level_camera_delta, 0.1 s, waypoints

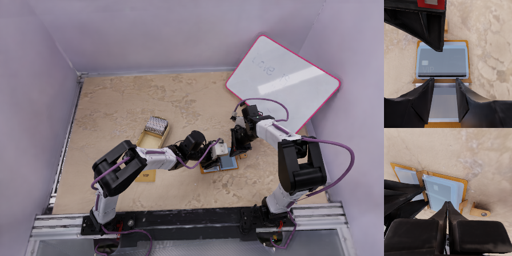R 158 910 355, -40 91 6, 91 39 11, 0. L 96 916 330, 85 52 10, 12 0 -99, 39. Camera 938, -1 88 47, 100 2 0

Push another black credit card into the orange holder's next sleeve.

R503502499500499497500 L500469503502498497501
